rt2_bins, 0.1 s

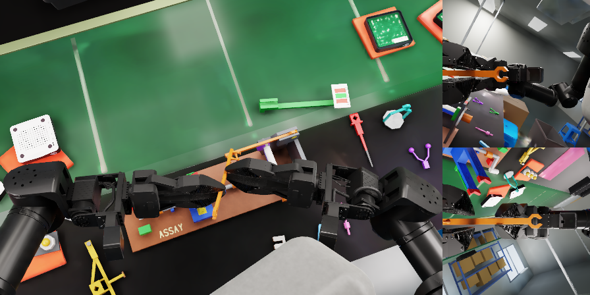R 354 -52 247, 48 87 -11, 45 -14 88, 17. L 325 -17 267, -27 -96 -2, -45 14 -88, 9. Camera 153 38 1142, 28 -9 -96, -32 -95 0

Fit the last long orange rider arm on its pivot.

0 128 128 128 128 128 128 201 128 128 128 128 128 128 255
